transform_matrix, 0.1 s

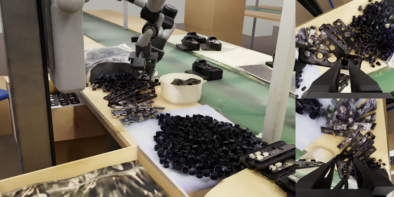R 274 3 120, 9 12 -99, -82 57 -1, 48. L 338 101 129, -35 15 -93, 41 91 -1, 20. Camera -252 -1097 493, 42 84 -35, 90 -44 2
right matrix: -0.563 -0.822 0.087 0.274 -0.814 0.570 0.116 0.003 -0.144 -0.006 -0.990 0.120; gripper: 0.048
left matrix: -0.844 0.407 -0.350 0.338 0.380 0.914 0.145 0.101 0.379 -0.010 -0.925 0.129; gripper: 0.020

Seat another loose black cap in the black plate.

right matrix: -0.563 -0.822 0.088 0.274 -0.814 0.570 0.115 0.003 -0.145 -0.007 -0.989 0.120; gripper: 0.030
left matrix: -0.838 0.421 -0.346 0.339 0.393 0.907 0.152 0.100 0.378 -0.009 -0.926 0.123; gripper: 0.006
